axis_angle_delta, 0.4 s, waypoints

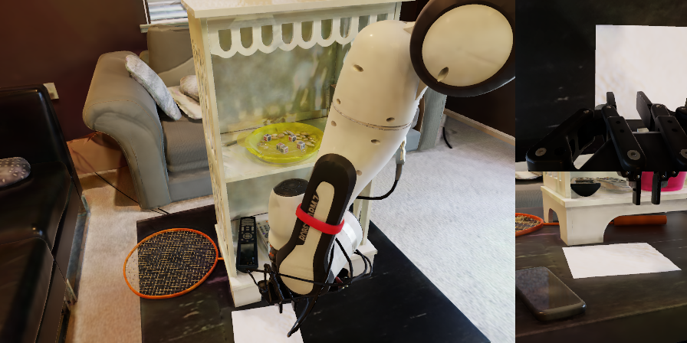R 545 168 104, 4 -1 -100, 45 90 1, 29. Camera 126 532 798, 71 -50 -51, -59 -80 -4

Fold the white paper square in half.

position: -1.0 -2.5 -7.1; rotation: -0.47 -0.10 -0.87 1.3; gripper: 3.0
